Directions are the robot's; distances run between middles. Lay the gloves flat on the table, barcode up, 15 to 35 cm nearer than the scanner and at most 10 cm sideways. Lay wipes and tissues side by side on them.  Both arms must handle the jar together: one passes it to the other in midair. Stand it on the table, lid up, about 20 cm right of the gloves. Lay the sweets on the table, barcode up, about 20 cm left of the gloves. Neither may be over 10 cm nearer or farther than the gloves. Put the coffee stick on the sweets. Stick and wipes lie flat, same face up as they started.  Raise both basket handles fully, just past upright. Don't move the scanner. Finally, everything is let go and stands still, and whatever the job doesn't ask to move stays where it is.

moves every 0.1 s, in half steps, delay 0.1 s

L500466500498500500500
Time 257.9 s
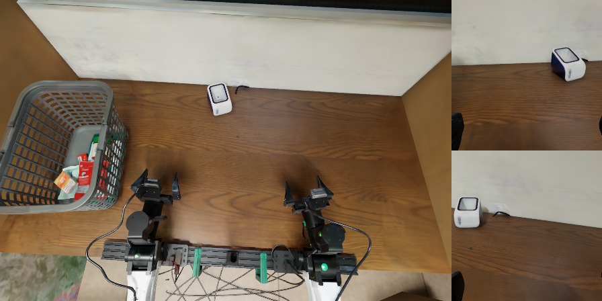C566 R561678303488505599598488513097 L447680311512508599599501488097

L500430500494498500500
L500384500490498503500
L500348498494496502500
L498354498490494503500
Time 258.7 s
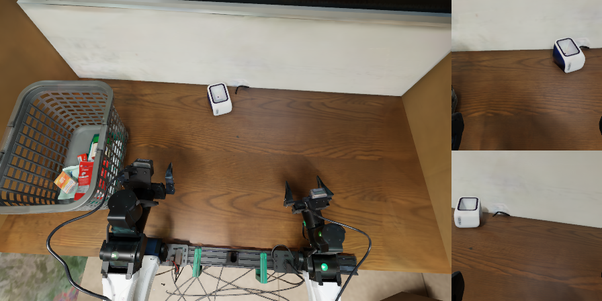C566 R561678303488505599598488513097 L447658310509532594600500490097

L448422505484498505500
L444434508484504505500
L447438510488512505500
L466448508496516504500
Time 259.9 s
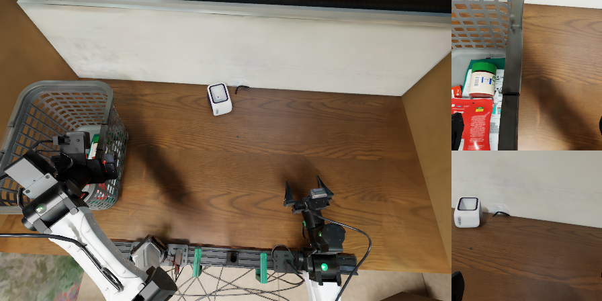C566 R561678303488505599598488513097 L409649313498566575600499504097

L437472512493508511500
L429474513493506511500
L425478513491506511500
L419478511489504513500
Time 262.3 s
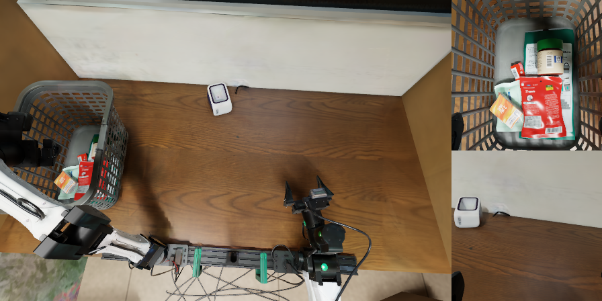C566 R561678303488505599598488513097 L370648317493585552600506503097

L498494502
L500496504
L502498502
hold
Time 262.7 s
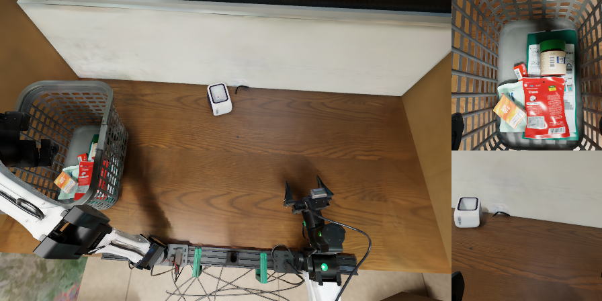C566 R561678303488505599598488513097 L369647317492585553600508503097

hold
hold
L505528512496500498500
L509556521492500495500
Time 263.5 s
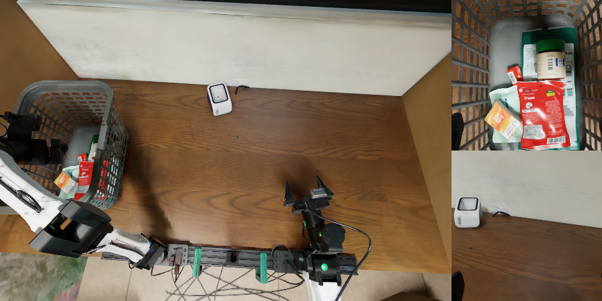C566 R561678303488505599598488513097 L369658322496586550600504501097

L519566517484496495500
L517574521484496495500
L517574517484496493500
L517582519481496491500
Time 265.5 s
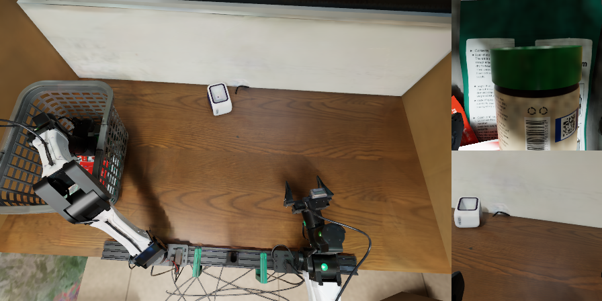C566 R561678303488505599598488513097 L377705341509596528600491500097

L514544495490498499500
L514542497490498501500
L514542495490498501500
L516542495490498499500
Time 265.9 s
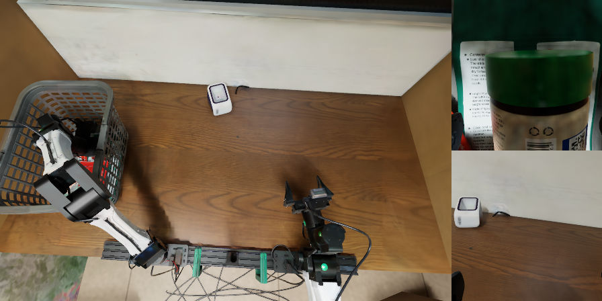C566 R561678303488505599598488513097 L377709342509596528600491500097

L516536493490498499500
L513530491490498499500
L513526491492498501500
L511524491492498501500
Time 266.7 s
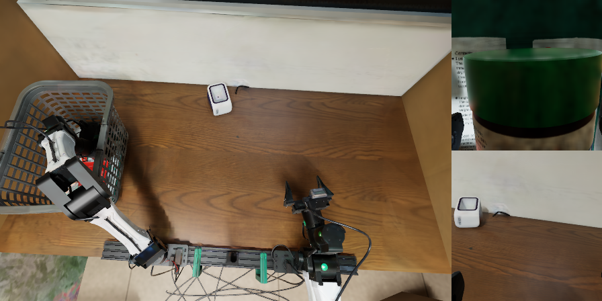C566 R561678303488505599598488513097 L378712341509596526600490501097

L502506496
L500502496
hold
hold
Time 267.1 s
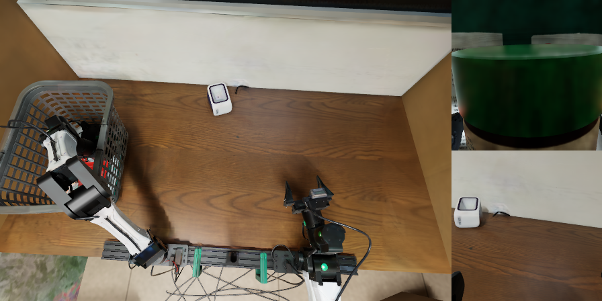C566 R561678303488505599598488513097 L379714341509597524600491501097

L502500500500500500494
L502500500500500500494
L502500500500500500488
L500498500502500500488
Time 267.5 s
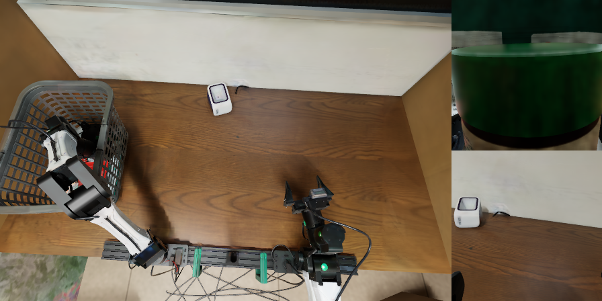C566 R561678303488505599598488513097 L379714341509597524600491501089

L500498502502500500488
L500498502502500500488
L498496504502500500488
L498496502502500500488
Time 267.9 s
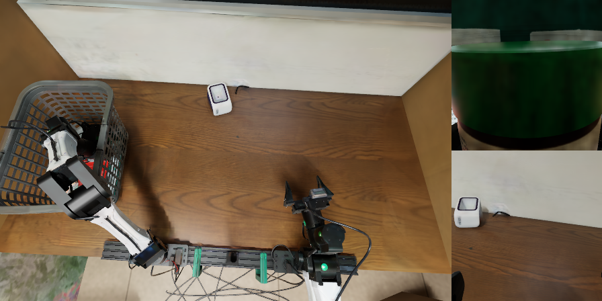C566 R561678303488505599598488513097 L379714341509597523600490501072

L498496502502500500488
L500496502502500500488
L500496502502500500494
L500496502502500500494
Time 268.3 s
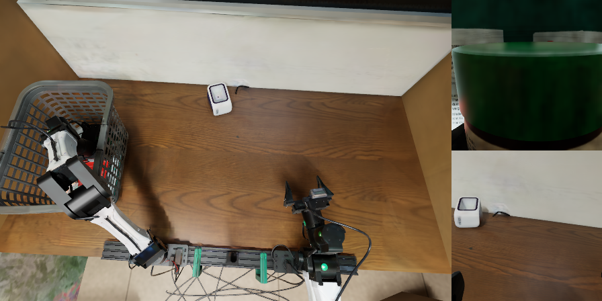C566 R561678303488505599598488513097 L379714341509597523600491501064

L500496502502500500494
L500496502502500500504
L500496502
L500496502
L500496502
L500496502
L500496502
L500496502
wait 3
L500486506
L501472510
L499450510
L495426514
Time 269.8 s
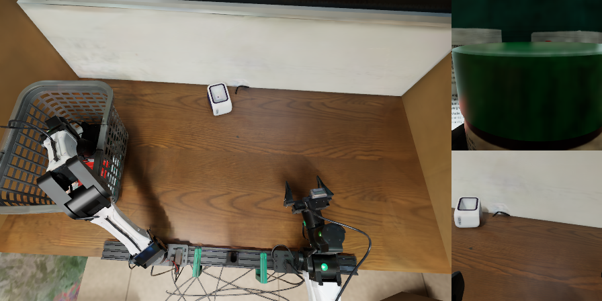C566 R561678303488505599598488513097 L380713340510597522599489502064

L489404517509500507500
L487392515511500511500
L489404513511500511500
L488390507517500517500
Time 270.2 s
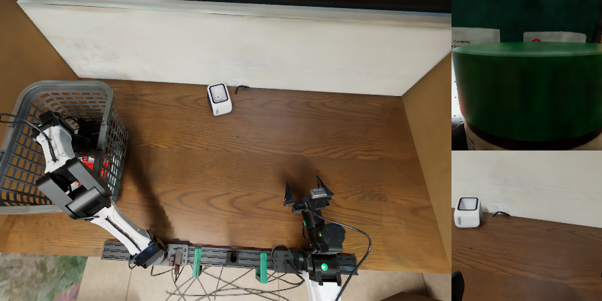C566 R561678303488505599598488513097 L380707340513597520599487502064

L488378501523500521500
L491364491526500522500
L493388492519502519500
L497400484517502517500
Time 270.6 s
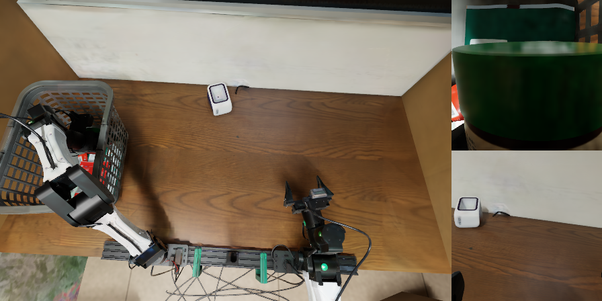C566 R561678303488505599598488513097 L381692340507596528600493501064

L495406480515502515500
L492390476517500519500
L493396480517500517500
L491388485519502521500
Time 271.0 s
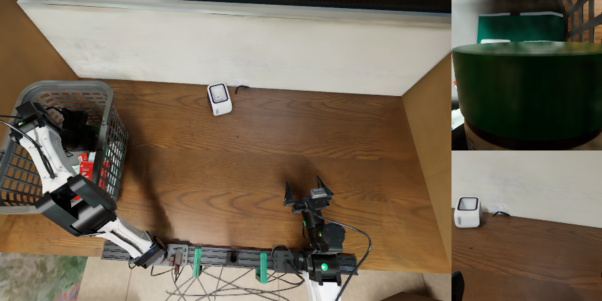C566 R561678303488505599598488513097 L382682337503594533600496501064

L491384483521502521500
L491372479524502522500
L491384483522502523500
L495382484524502524500
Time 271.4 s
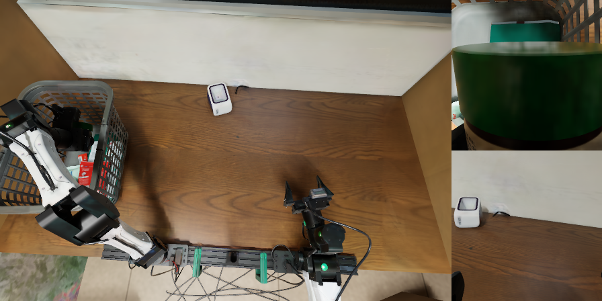C566 R561678303488505599598488513097 L382671334498592539600501502064

L501384482524502522500
L503380480524502522500
L511372479526502526500
L519370481528502528500
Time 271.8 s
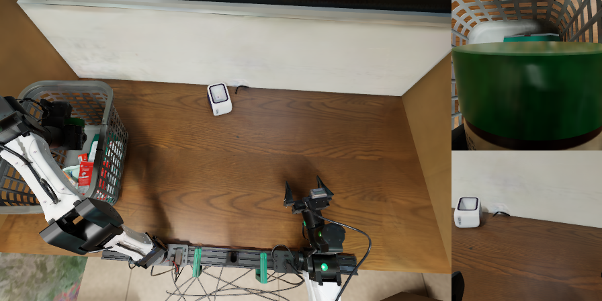C566 R561678303488505599598488513097 L382659332493588546600507502064

L519388483524502524500
L531392486526502524500
L541398489528500524500
L536418492521500521500
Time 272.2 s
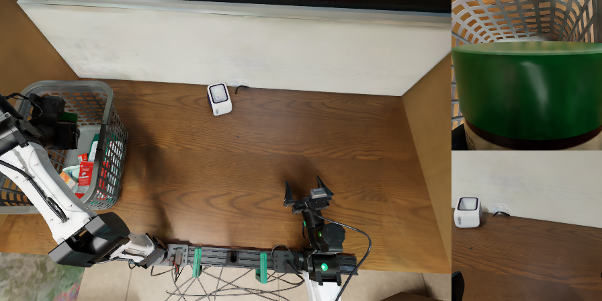C566 R561678303488505599598488513097 L385646329485581556599517503064

L551434491516514507500
L558450494512526495500
R483494513496490500500 L576456505511538489500
R466488528490480501500 L585444518519544491500
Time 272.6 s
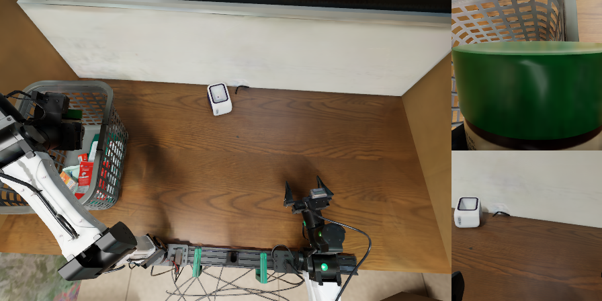C566 R561678303488504599598488513097 L394639327490578562599515497064

R466494526486480501500 L567454520520536495500
R456478527490474501500 L574468521518536493500
R448458531496468502500 L581476519518536493500
R444458534494468500500 L585480518516536493500
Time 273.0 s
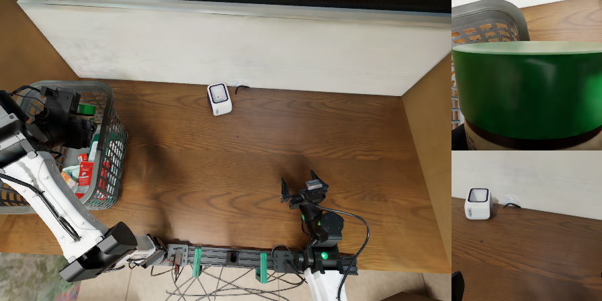C566 R557679308479513597597490522097 L405635330506574567598509481064

R444466532492466501500 L589488516516534493500
R444462532494466500500 L591492516516532493500
R444458534494466500500 L597498514513532491500
R452462525498472500500 L579494507511526491500
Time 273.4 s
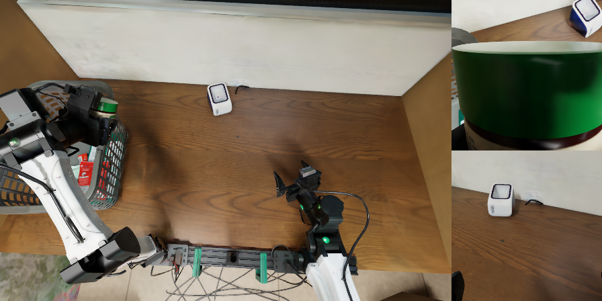C566 R550677314465521591593495537097 L419637334522570568593505465064

R452462525500470500500 L577496507511524491500
R448462529498468500500 L579500511513526491500
R444458536496466500500 L591504512513528487500
R454462525500472500500 L571498505509522489500
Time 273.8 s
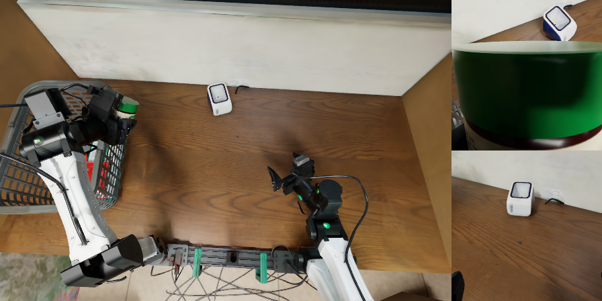C566 R544674319453525585587498549097 L431640338535565567588503452064

R452468525496470500500 L570500503509522487500
R448466528494468500500 L575502507511526487500
R442462536494464500500 L589510508511530485500
R438462536494462502500 L591516508511532483500
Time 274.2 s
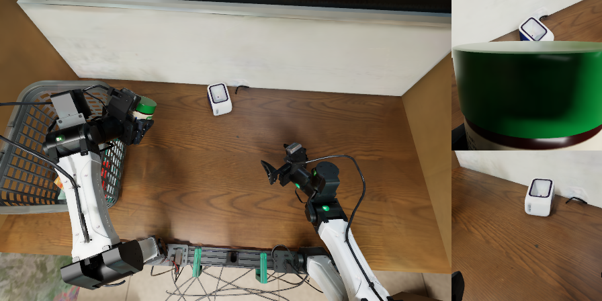C566 R538673324443531576580503559097 L442644340547561564581500441064

R436462536494460502500 L591518506511534483500
R438464532494462502500 L584514502511532483500
R436462532494460502500 L582516503511534483500
R434462534494458502500 L580522505511536481500
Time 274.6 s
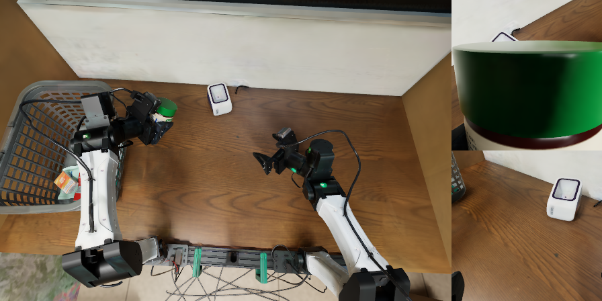C566 R530670331431536562569510571097 L455650343561554558570498428064

R440464534496462504500 L573524505509534483500
R440464532496460504500 L573538507505534484500
R438464532494460504500 L573548509505536484500
R440464532498460504500 L567548508505534484500
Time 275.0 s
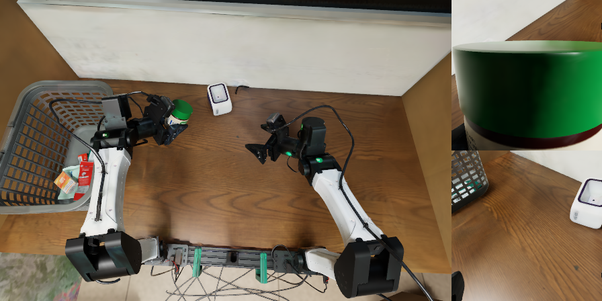C566 R522667337421540546556518581097 L467655345574545550557498418064

R442466530498462506500 L567550506505534484500
R444468528498464506500 L569548506507536484500
R448470528500466506500 L568548504507536484500
R459474519502472506500 L552536501503528488500
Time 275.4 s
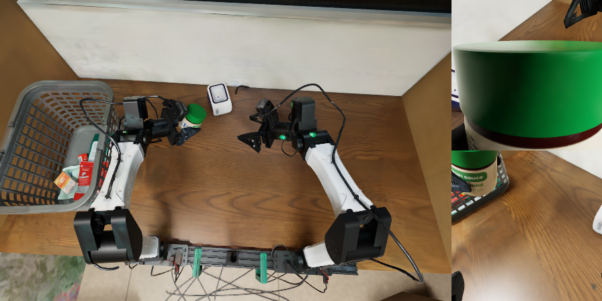C566 R514664343415542530543524587097 L477664347584538539543497410064

R467476514504476506500 L542530499503524490500
R471478512504478506500 L538520501505522492500
R471482512504480506500 L538522499505520492500
R472486508502482504500 L534522500505518492500
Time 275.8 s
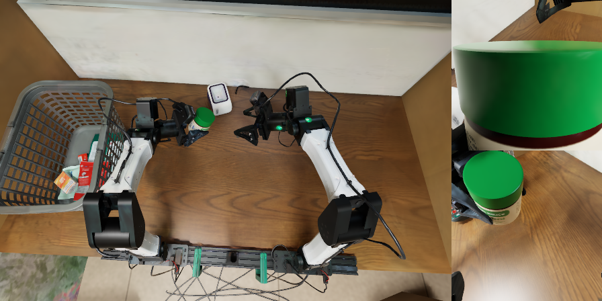C566 R510661346412542522535526590097 L483669348589533530533496406064

R476488506502484504500 L528516500503516492500
R478488505504486506500 L524516498502514494500
R480490505504488506500 L522514499502512494500
R480492505500488504500 L522510501504512494500
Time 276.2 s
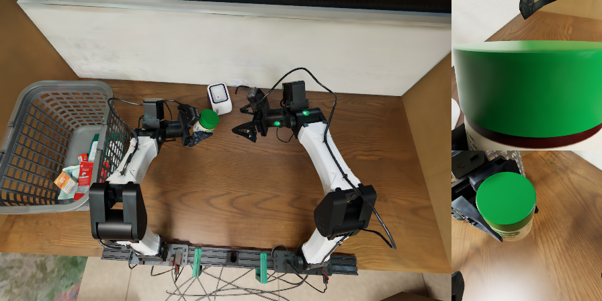C566 R508660347411542517530527591097 L487672349592530525527497404064

R480492505500488504500 L522512499504512494500
R480492505502488504500 L522516499502512496500
R484492503502490506500 L516512497500510496500
R486494501502492506500 L512506497500508496500
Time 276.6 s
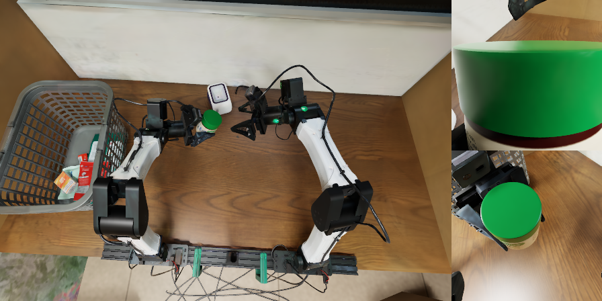C566 R507660348411542515528528592097 L489674349593529522524498403064

R486494499502492504500 L508502497502506498500
R488496501502492504500 L508500499502506498500
R488494501502492504500 L508500499502506498500
R490498499500494504500 L508500499502506498500
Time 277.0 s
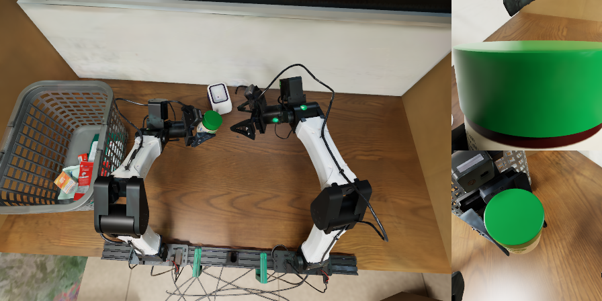C566 R506660348410541513527528592097 L489675349594528521523497403064

R494498498 L506498500
R496498498 L504494502
L502492502
L502492504
